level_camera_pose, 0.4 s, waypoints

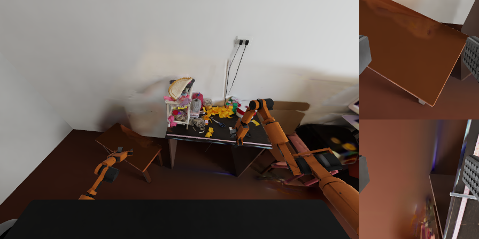R 375 712 489, -1 100 0, 4 0 100, 73. L -397 821 491, -1 68 73, 100 1 0, 73. Base. Camera 863, 0 71 71, 100 0 0
R594678372499600500504500600073 L401705373499568573600501500073 B500500500

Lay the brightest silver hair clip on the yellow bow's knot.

L401705373499568574600501500073 B519504523
